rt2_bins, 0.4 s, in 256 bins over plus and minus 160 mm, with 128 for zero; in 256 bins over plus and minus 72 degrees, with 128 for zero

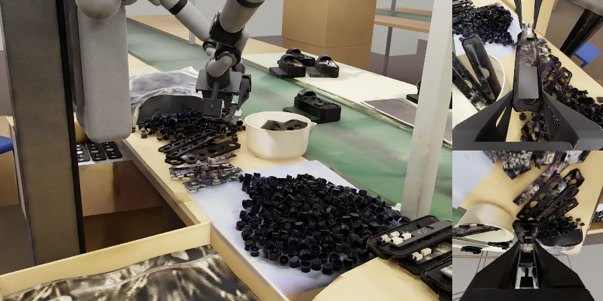R 280 10 149, 30 46 -83, -82 57 2, 24. L 361 127 111, -46 -63 -62, -82 57 3, 49. Camera -252 -1097 493, 42 84 -35, 90 -44 2

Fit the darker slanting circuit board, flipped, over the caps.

0 127 128 126 128 128 128 219 128 128 128 128 128 128 168
